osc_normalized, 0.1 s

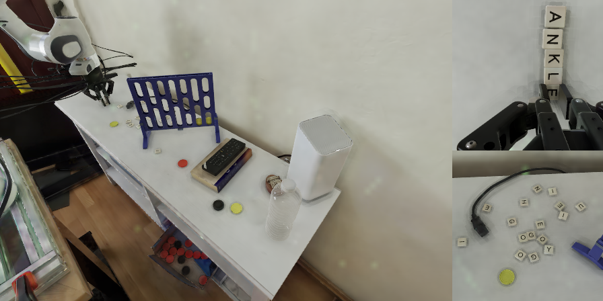R 433 447 13, 1 1 -100, 100 1 1, 18. Camera 182 -579 569, 50 51 -70, 70 -71 -3

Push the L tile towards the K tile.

[0.000, 0.000, 0.000, 0.000, 0.000, 0.000, 1.00]
